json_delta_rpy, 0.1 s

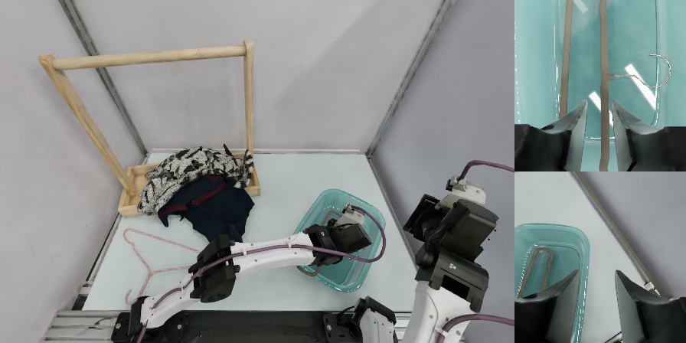R 192 -432 305, 77 -48 -43, -53 -85 0, 40. L 223 -250 113, 62 -40 -68, -59 -80 -7, 27. Camera -111 -7 825, 67 0 -74, 1 -100 0

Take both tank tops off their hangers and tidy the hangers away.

{"left": {"position": {"x": -2.1, "y": 13.2, "z": 18.5}, "rotation": {"roll": -0.3, "pitch": 0.0, "yaw": 0.0}, "grip": 0.33}}
